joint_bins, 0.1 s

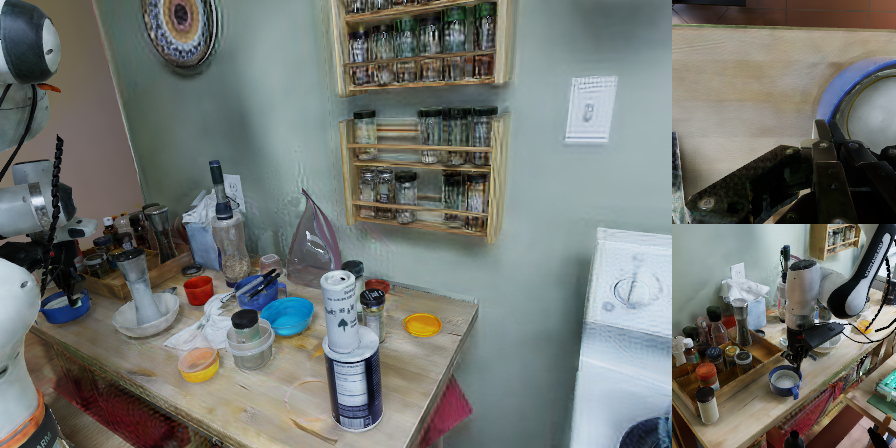R joints 17 18 38 -135 -18 151 67, 279 436 53, -2 5 -100, -2 100 6, 3. Camera -70 -600 526, 77 53 -36, 54 -84 -9

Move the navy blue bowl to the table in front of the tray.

128 128 128 128 128 128 128 1
